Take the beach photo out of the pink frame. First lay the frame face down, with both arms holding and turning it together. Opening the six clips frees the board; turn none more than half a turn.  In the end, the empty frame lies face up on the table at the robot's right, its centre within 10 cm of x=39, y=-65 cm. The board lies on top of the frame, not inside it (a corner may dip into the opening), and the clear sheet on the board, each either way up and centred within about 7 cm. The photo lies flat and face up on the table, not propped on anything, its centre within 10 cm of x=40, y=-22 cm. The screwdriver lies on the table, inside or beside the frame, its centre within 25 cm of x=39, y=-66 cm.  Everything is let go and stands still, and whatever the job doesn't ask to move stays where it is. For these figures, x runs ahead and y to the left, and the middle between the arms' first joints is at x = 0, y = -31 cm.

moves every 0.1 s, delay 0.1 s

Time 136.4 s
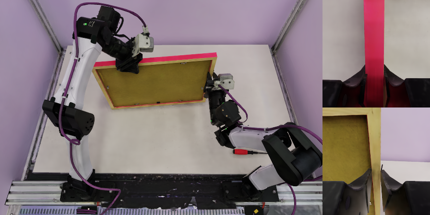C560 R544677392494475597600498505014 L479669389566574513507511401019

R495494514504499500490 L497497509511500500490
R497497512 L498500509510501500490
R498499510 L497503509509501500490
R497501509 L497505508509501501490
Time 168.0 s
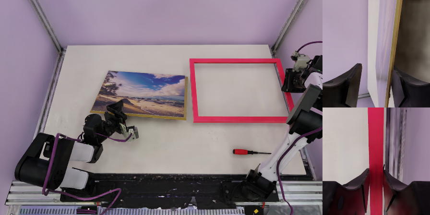C560 R638725406499579561600501501020 L459715377560525576503594466044

L500505500499500500460
L500508500499500500472
L500509499499501500493
L500507499500500499494
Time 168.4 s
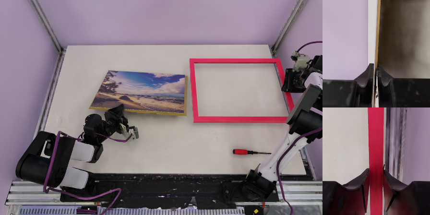C560 R638725406499579561600501501020 L459716378560525576502594467006

L501506498499500498494
L501506497499501498494
L498507497
L496507497
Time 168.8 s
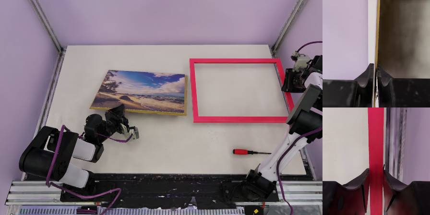C560 R638725406499579561600501501020 L459717378560525576501595468006

R500502500 L493507495
R500504500 L490507495
R500510500 L489507494
R500517500 L489507494
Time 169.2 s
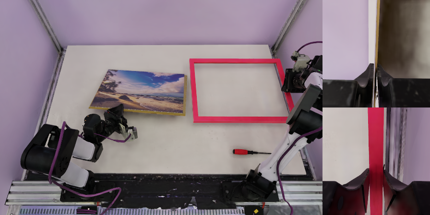C560 R638725406499580561600501501020 L458717379561524575501595468006

R501523501 L492507493
R502524503 L495507493
R503522504 L497507493497499499495
R503522504 L497507494497499499495
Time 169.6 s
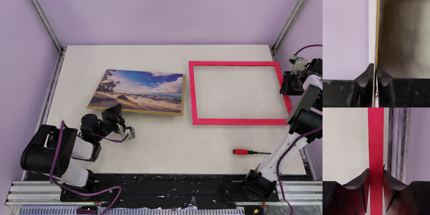C560 R637729405498580560600502501020 L456717379561524575502595468006

R503521504 L497507494497499499495
R503519504 L498507494497499498495
R503517504 L498507494497499498495
R502517503 L498506495497499498495
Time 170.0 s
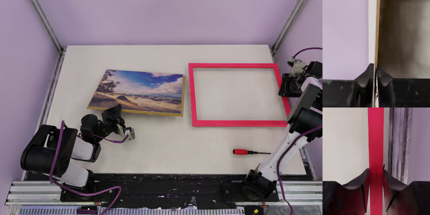C560 R637733405499580560600501501020 L456717378561524575501595469006

R502518503 L498505498497499498495
R502516503 L499505499497499499495
R502516502 L499505499497499499495
R502514502 L499505499497499499495
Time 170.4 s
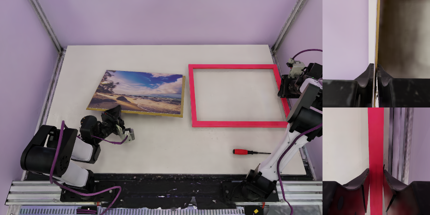C560 R637735405499580561600501501020 L456718377561524575502595469006

R502512502500500499527 L499505499497499499495
R502512502500500499527 L499505499
R501511502500500499525 L499505499
R502512501 L499505499
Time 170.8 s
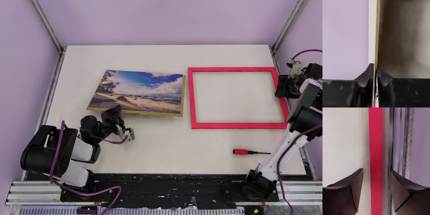C560 R637735406499579561600502500045 L456717377561523575502595469006

R502512501 L499505499
R501512500 L499505499
R501511499 L499505499
R501506499 L499505499
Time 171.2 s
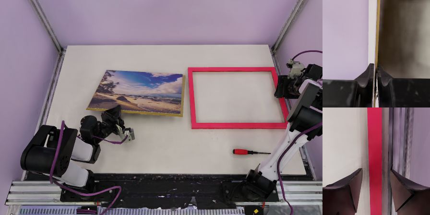C560 R637737406499579561600502500046 L456717377561523575503595468006

R501501500 L499505499
R502498501 L499505499
R502498500 L499504499
R502499500 L499505499
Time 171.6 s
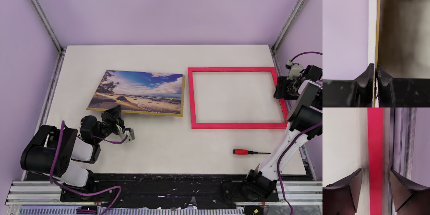C560 R637738406499579561600502500046 L456717377561523575503595468006

L499504499
L499504499
L499504499
L500504499
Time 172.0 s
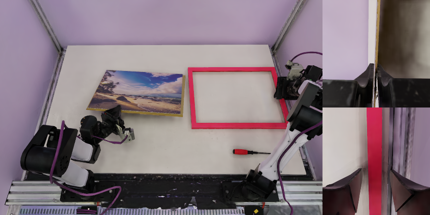C560 R638739406499579561600501500046 L456717377561523575503595468006

L500504499
L500504499
L500504499
L500503499
L501503499
L500503499
L500503499
L500502499
hold
R500494500 L500499499501500500495
R500490500 L500496499503500499494
R500478500 L500490497507500499494
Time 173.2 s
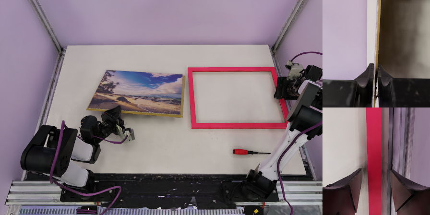C560 R638739406499579561600500500046 L456718377561524575503594467006

R500467500 L500485496511500498494
R498453498 L500477496515502498494
R497441495503501499500 L501469499519503497494
R496443493504501499500 L501465502520503497494
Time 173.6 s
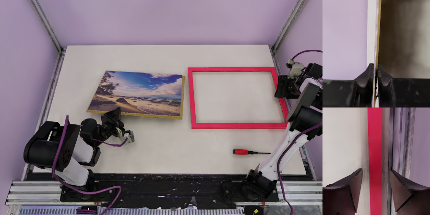C560 R637735405498581559600502500046 L455719376561523576504595469006

R493442488505502499500 L502459503521504498494
R491446483504503499500 L503452503523504499494
R488450478503504501500 L504447503524504500494
R485454472503505501500 L504443502525503501494
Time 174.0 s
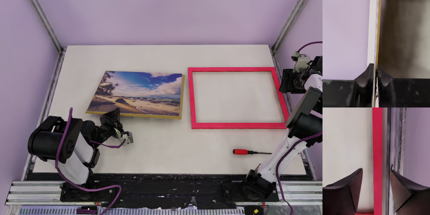C560 R636718403501577564600498500046 L454719375562519576507595471006

R483459467502505502500 L504439502525502501494
R482463464501506503500 L504437502526501502494
R487472471501505503500 L504439503527501503494
R488472470501506503500 L505437504527501504494
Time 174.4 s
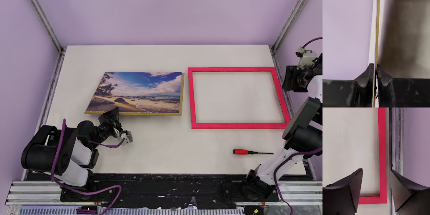C560 R632706397503575566600498497046 L454715374561518577510595470006

R487472468501506503500 L506434505528501505494
R485469464501507503500 L508430505529501505495
R487473470501506502500 L508431507529502505495
R488471471502506502500 L512430509530502505495
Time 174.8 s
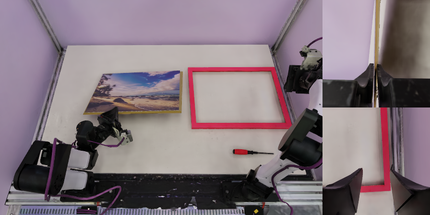C560 R628697390505573568600498494046 L454713373560518578511594469006

R487474469501506503500 L516426511530502505495
R490485473499506503500 L515427512531503505495
R493492480498505503500 L512428512531503504495
R496500487498503503500 L508429512532503503495
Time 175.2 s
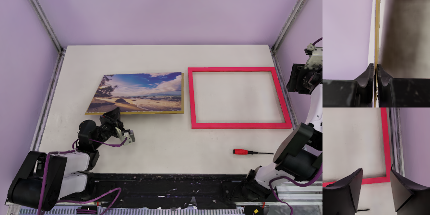C560 R625687384509570571600497490046 L456712372560521577509594467006

R498506490497503503500 L507429513532503503495
R498505492497503503500 L506429512532502503495
R499505493498503503500 L507429512532502503495
R495492485499503502500 L511426511532502503495
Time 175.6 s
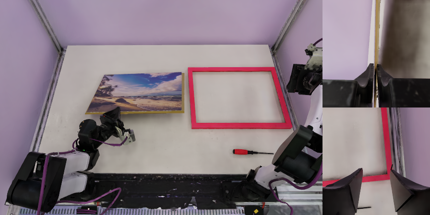C560 R625688383508571570599499489046 L456711373559521578509594468006

R495489485501503501500 L511429510531503503495
R491475479503503500500 L521435508528503503495
R487466477504503499500 L528446505524502502495
R488471479503503500500 L528456504520501503495
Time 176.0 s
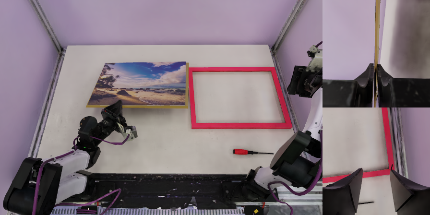C560 R623683377510570570599500486046 L462702375562513578508597478006

R491476484502502500500 L532460504519501502495
R494480489 L532462508518499501495
R497482493502502500500 L530462510519497500495
R499483497503501499500 L534459510520497499495
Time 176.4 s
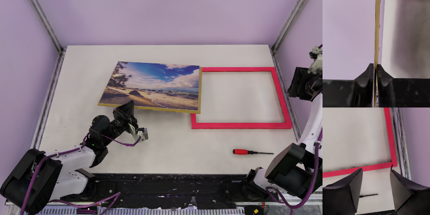C560 R620680373510571570599501485046 L473702373565516574503597476006

R500483499504501498500 L536455510521498497495
R502484501504501497500 L538450511523498495495
R502485502503500497500 L540447512523499492495
R502486503503500498500 L541446512523499491495
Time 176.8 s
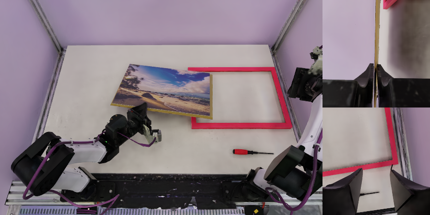C560 R619679371510571570599502483046 L486706373567522571497596474006

R502486503503500498500 L541447512523499491495
R502488504503500498500 L542448511522499490495
R501493502 L543450510521500490495
R501497501 L542451509520500490495
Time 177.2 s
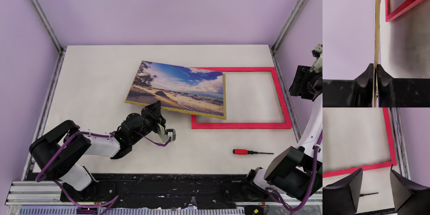C560 R620677372512569571599501483046 L500705374568520570496597476006

R500498501 L543452508519500489495
R500498501 L544453508518500489495
L543456508518500489495
L543458507517500490495
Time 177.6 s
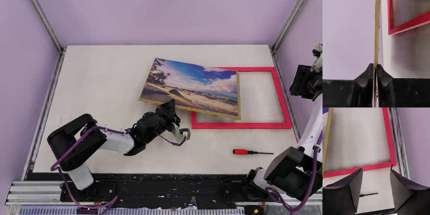C560 R620676372512569571599501483046 L516703375571518568496598479006

L543460507516501490495
L542461507515501490495
L544463506514501491495
L545465506514501492495
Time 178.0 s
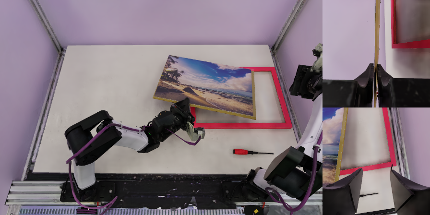C560 R620676372512569571599501483046 L528702376573515567497598481006

L543468505513501492495
L543473504512501492495
L541477504512501492495
L532477504512500492495
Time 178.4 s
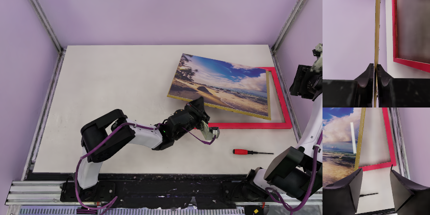C560 R620676372512569571599501483046 L542702377575514565497598482006

L527481504512500492495
L521482503512499492495
L519481505512498491495
L514476504512498490495
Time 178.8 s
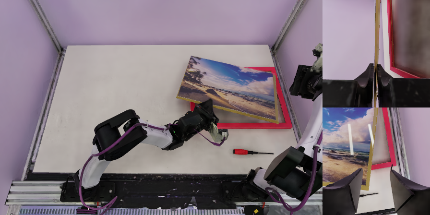C560 R620676372512569571599501483046 L551707377575516564495598481006

L511474503513499490495
L509472503513499489495
L509471504513499489495
L509470503513499488495
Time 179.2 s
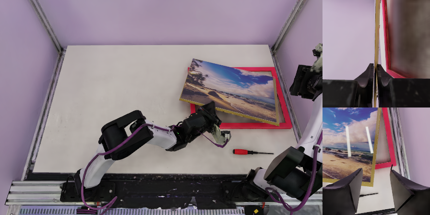C560 R620676372512569571599501483046 L553712377575518564493598481006

L509468502513499488495
L510466502514499487495
L510465503514499487495
L509463503514499486495
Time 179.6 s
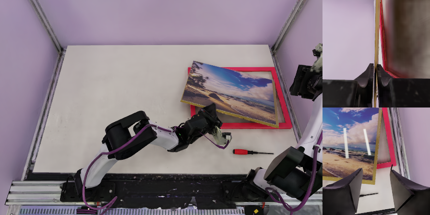C560 R620676372512569571599501483046 L555716377575519564492598480006

L506461503514499487495
L505460502514499487495
L505460502514499487495
L505460502514499487495
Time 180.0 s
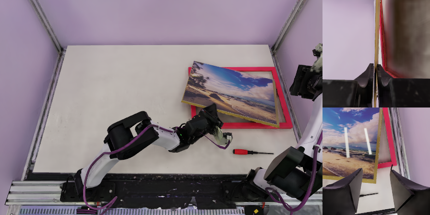C560 R620676372512569571599501483046 L555716377575519564492598480006

L505459502514499487495
L504459502513500487495
L503460502512500487495
L503462502510500487495
